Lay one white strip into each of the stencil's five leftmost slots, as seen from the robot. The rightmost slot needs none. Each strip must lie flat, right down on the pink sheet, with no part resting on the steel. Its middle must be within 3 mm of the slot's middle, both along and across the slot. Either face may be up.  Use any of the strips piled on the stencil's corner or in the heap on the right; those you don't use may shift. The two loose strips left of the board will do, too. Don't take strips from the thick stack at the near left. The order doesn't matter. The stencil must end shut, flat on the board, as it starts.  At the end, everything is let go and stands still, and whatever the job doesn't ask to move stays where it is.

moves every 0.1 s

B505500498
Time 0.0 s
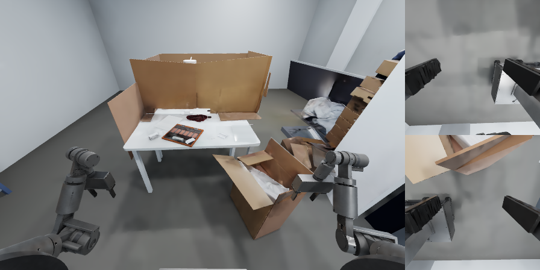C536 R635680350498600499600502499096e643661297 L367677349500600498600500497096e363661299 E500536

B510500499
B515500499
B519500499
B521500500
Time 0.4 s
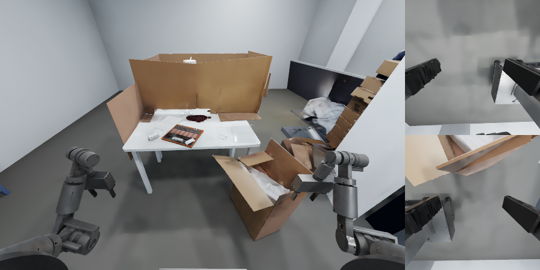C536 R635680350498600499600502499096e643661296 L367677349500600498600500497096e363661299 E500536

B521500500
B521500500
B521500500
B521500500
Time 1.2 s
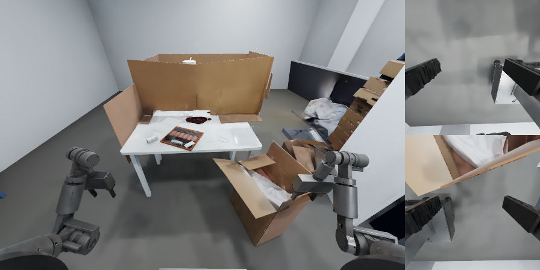C536 R635680350498600499600502499096e643661296 L367677349500600498600500497096e363661299 E500536

B521500500
B521500500
B521500500
B522500500
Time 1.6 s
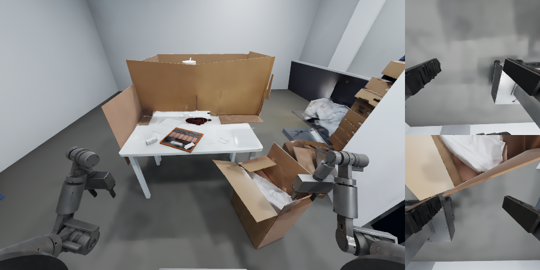C536 R635680350498600499600502499096e643661296 L367677349500600498600500497096e363661299 E500536

B522500500
B522500500
B521500500
B521500500
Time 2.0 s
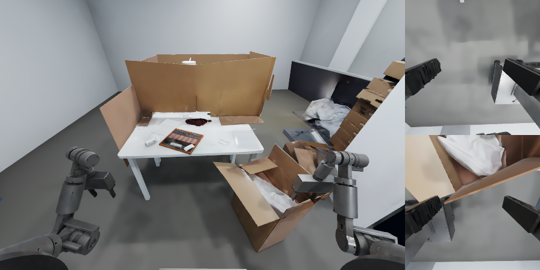C536 R635680350498600499600502499096e643661296 L367677349500600498600500497096e363661299 E500536

B521500500
B521500500
B521500500
B521500500
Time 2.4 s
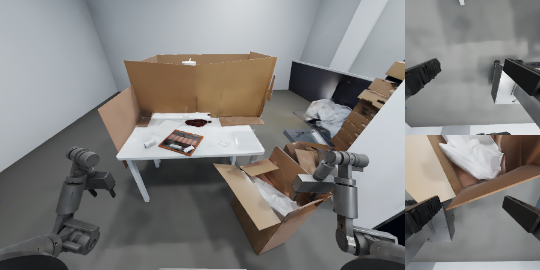C536 R635680350498600499600502499096e643661296 L367677349500600498600500497096e363661299 E500536

B521500500
B521500500
B521500500
B522500500
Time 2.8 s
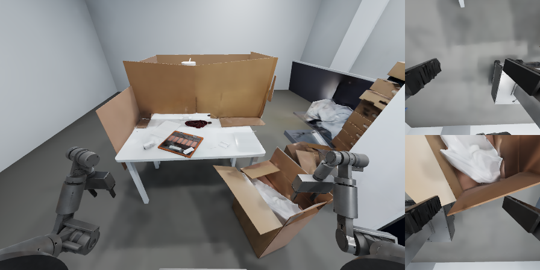C536 R635680350498600499600502499096e643661296 L367677349500600498600500497096e363661299 E500536

B522500500
B522500500
B521500500
B521500500
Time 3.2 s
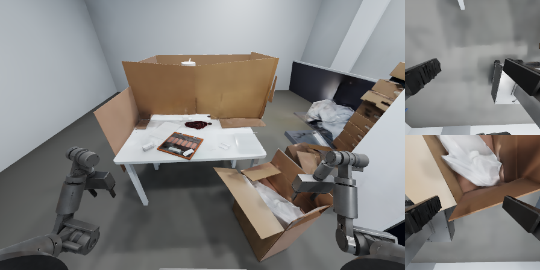C536 R635680350498600499600502499096e643661296 L367677349500600498600500497096e363661299 E500536

B521500500
B521500500
B521500500
B521500500
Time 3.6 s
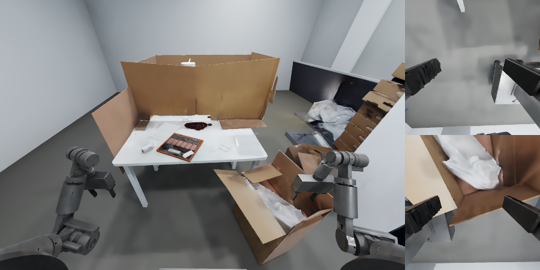C536 R635680350498600499600502499096e643661296 L367677349500600498600500497096e363661299 E500536

B521500500
B521500500
B521500500
B521500500
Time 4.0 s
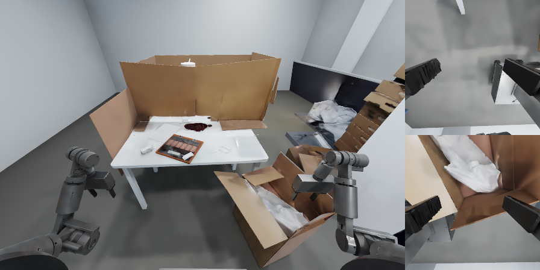C536 R635680350498600499600502499096e643661296 L367677349500600498600500497096e363661299 E500536

B521500500
B521500500
B521500500
B522500500
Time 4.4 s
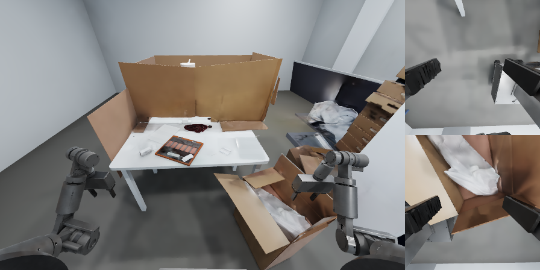C536 R635680350498600499600502499096e643661296 L367677349500600498600500497096e363661299 E500536

B522500500
B522500500
B522500500
B521500500
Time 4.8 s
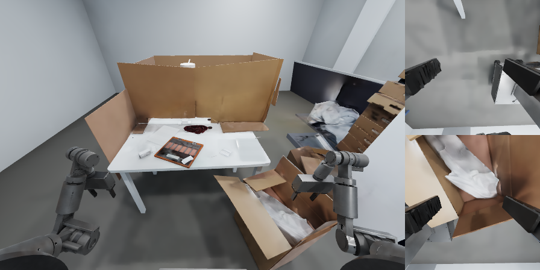C536 R635680350498600499600502499096e643661296 L367677349500600498600500497096e363661299 E500536

B521500500
B521500500
B521500500
B521500500
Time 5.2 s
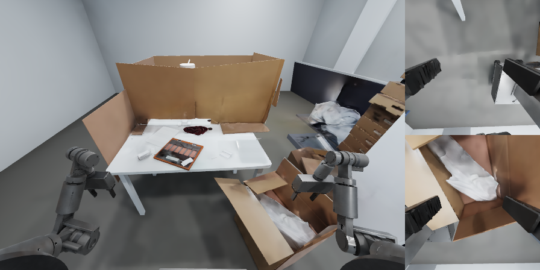C536 R635680350498600499600502499096e643661296 L367677349500600498600500497096e363661299 E500536

B521500500
B521500500
B521500500
B521500500
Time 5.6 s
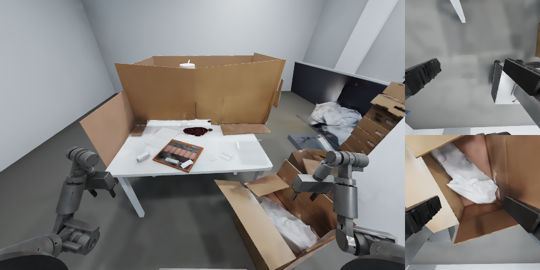C536 R635680350498600499600502499096e643661296 L367677349500600498600500497096e363661299 E500536

B521500500
B521500500
B521500500
B521500500
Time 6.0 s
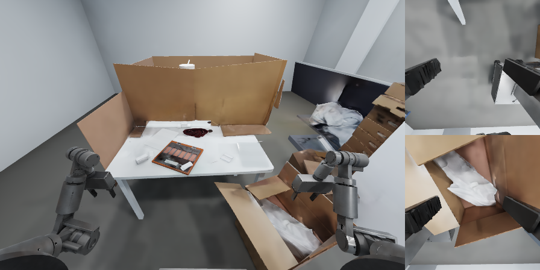C536 R635680350498600499600502499096e643661296 L367677349500600498600500497096e363661299 E500536

B521500500
B521500500
B521500500
B521500500
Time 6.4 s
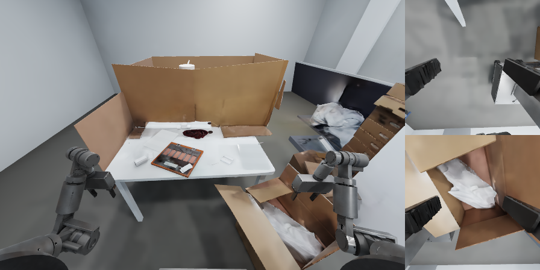C536 R635680350498600499600502499096e643661296 L367677349500600498600500497096e363661299 E500536

B522500500
B522500500
B522500500
B521500500
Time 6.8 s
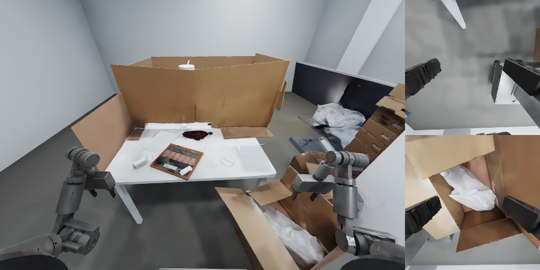C536 R635680350498600499600502499096e643661296 L367677349500600498600500497096e363661299 E500536

B521500500
B521500500
B521500500
B521500499
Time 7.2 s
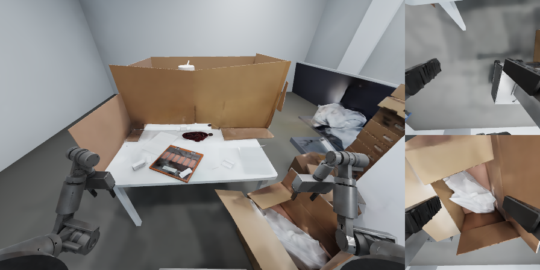C536 R635680350498600499600502499096e643661296 L367677349500600498600500497096e363661299 E500536

B521500500
B521500500
B521500500
B522500500
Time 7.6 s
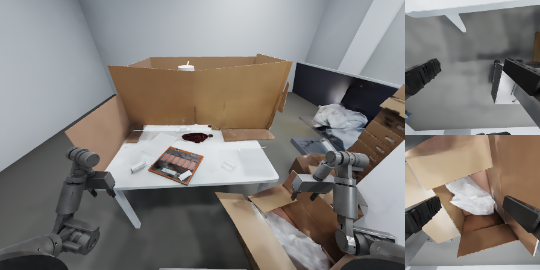C536 R635680350498600499600502499096e643661296 L367677349500600498600500497096e363661299 E500536

B522500500
B522500500
B521500500
B521500500
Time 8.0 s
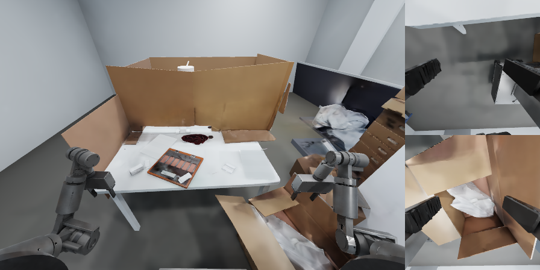C536 R635680350498600499600502499096e643661296 L367677349500600498600500497096e363661299 E500536

B521500500
B521500500
B521500500
B521500500
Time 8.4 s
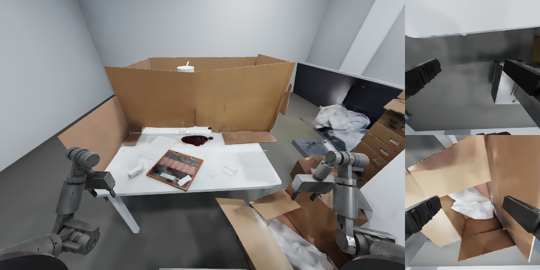C536 R635680350498600499600502499096e643661296 L367677349500600498600500497096e363661299 E500536

B521500500
B521500500
B521500500
B522500500
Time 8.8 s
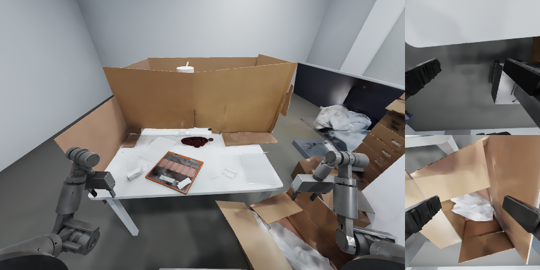C536 R635680350498600499600502499096e643661296 L367677349500600498600500497096e363661299 E500536

B522500500
B522500500
B521500500
B521500500
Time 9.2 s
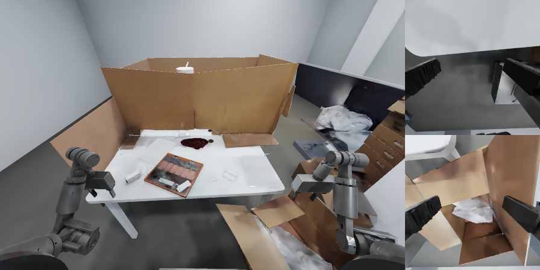C536 R635680350498600499600502499096e643661296 L367677349500600498600500497096e363661299 E500536

B521500500
B521500500
B521500500
B521500500
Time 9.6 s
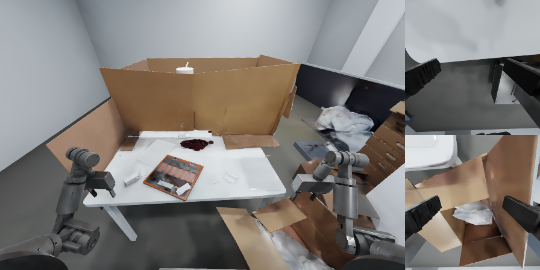C536 R635680350498600499600502499096e643661296 L367677349500600498600500497096e363661299 E500536

B521500500
B521500500
B521500500
B521500500
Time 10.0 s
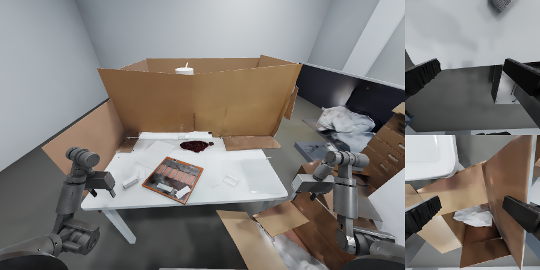C536 R635680350498600499600502499096e643661296 L367677349500600498600500497096e363661299 E500536

B522500500
B522500500
B522500500
B521500500
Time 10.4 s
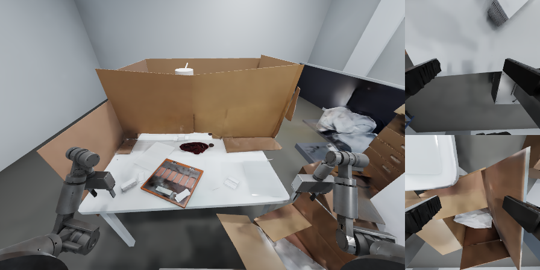C536 R635680350498600499600502499096e643661296 L367677349500600498600500497096e363661299 E500536

B521500500
B521500500
B521500500
B521500500
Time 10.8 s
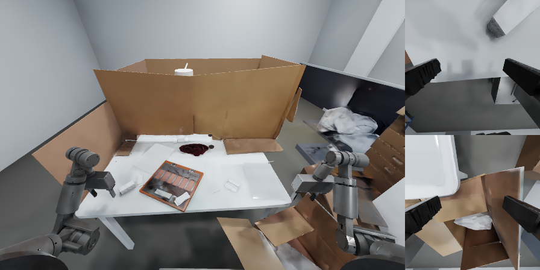C536 R635680350498600499600502499096e643661296 L367677349500600498600500497096e363661299 E500536

B521500500
B521500500
B521500500
B521500500
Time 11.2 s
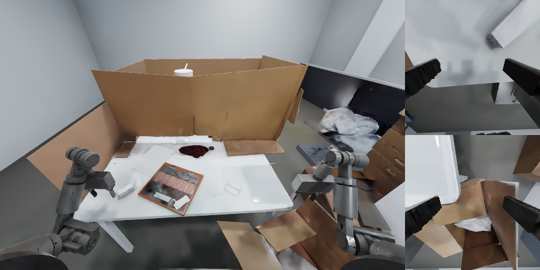C536 R635680350498600499600502499096e643661296 L367677349500600498600500497096e363661299 E500536

B521500500
B521500500
B522500500
B522500500
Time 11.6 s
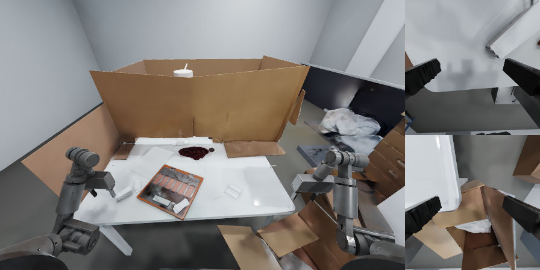C536 R635680350498600499600502499096e643661296 L367677349500600498600500497096e363661299 E500536

B522500500
B521500500
B521500500
B521500500
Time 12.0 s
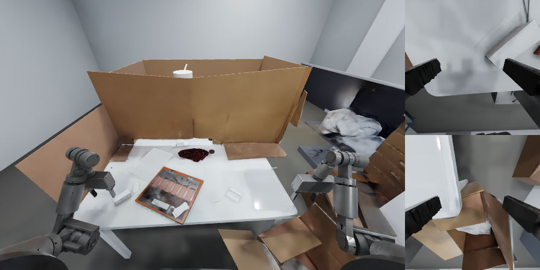C536 R635680350498600499600502499096e643661296 L367677349500600498600500497096e363661299 E500536

B521500500
B521500500
B521500500
B521500500
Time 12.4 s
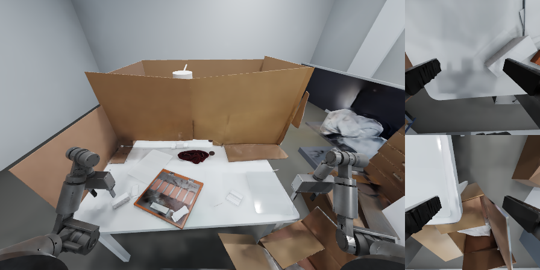C536 R635680350498600499600502499096e643661296 L367677349500600498600500497096e363661299 E500536

B521500500
B521500500
B521500500
B521500500
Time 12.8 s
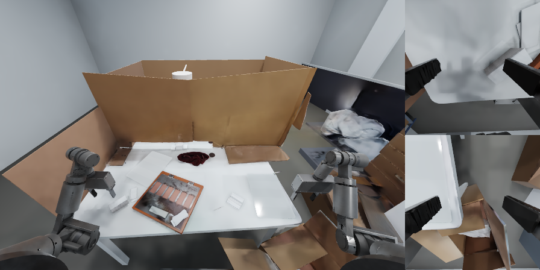C536 R635680350498600499600502499096e643661296 L367677349500600498600500497096e363661299 E500536

B522500500
B522500500
B522500500
B516500500
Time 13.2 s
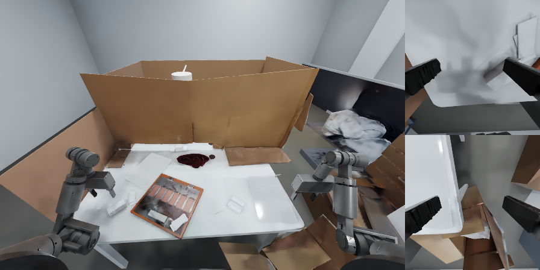C536 R635680350498600499600502499096e643661296 L367677349500600498600500497096e363661299 E500536

B511500500
B506500500
hold
hold
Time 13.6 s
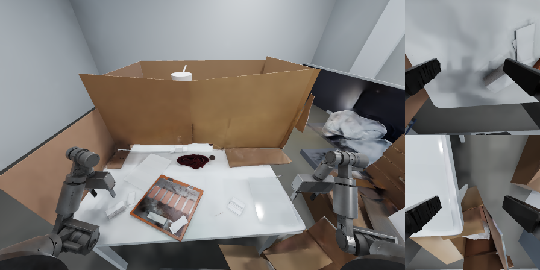C536 R635680350498600499600502499096e643661296 L367677349500600498600500497096e365661299 E500536

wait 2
L509502502500497500500e509501501
L531505507500489500500e530502503
L554506511500482499500e551501505
L566504511501480499500e562499503
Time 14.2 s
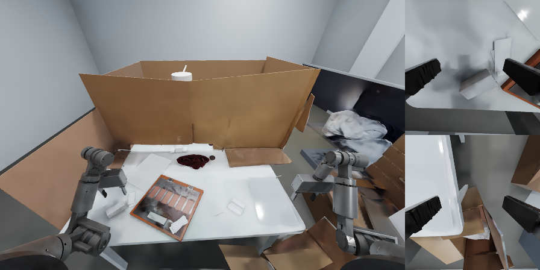C536 R635680350498600499600502499096e643661296 L383679353500600499598500519096e378661300 E500536

L561501509501483500500e557496501
L541499505501490500500e537496500
L516498501500496500500e514498500
L503499500
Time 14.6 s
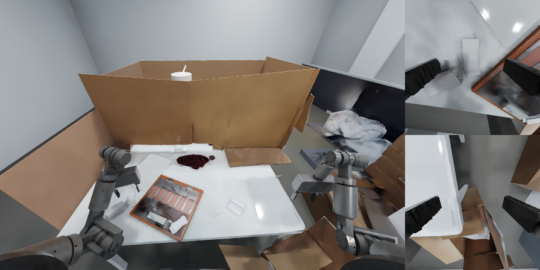C536 R635680350498600499600502499096e643661296 L397679355500600500595500532096e392660300 E500536

hold
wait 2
L499512502e491504494
L496534505e476511484
L494537502e474511482
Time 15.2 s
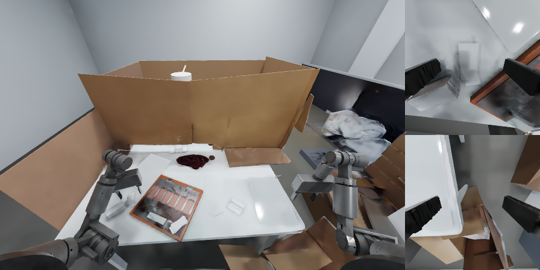C536 R635680350498600499600502499096e643661296 L397688357501600500595499532096e387662297 E500536

L495517498e488505491
L498503499
hold
hold
hold
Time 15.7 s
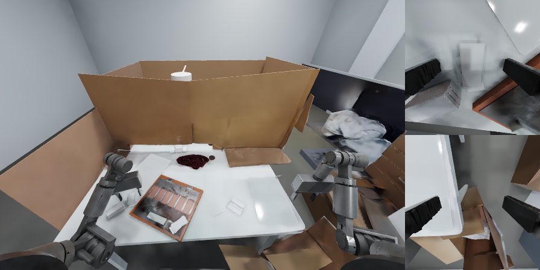C536 R635680350498600499600502499096e643661296 L396690356500600499595500532096e384664295 E500536

L500501500500500500460
L500502500500500500460
L500502499500500500483
L500503500500500500493
